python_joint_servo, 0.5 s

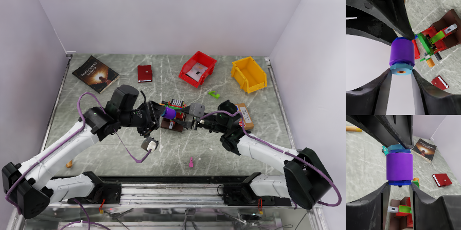R joints 37 71 31 39 -39 -24, 243 -5 221, 25 97 -1, 89 -22 40, 33. L joints -40 63 59 -36 24 113, 236 51 254, 27 -78 -57, -13 55 -82, 33. Camera -200 28 953, 52 -3 -85, 0 -100 3
right.servo_j([0.638, 1.234, 0.546, 0.676, -0.687, -0.418])
right.gripper.move(0.033)
left.servo_j([-0.699, 1.097, 1.036, -0.621, 0.427, 1.967])
left.gripper.move(0.033)

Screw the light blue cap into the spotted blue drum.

right.servo_j([0.637, 1.232, 0.547, 0.666, -0.700, -0.421])
right.gripper.move(0.000)
left.servo_j([-0.699, 1.099, 1.036, -0.620, 0.427, 1.967])
left.gripper.move(0.046)
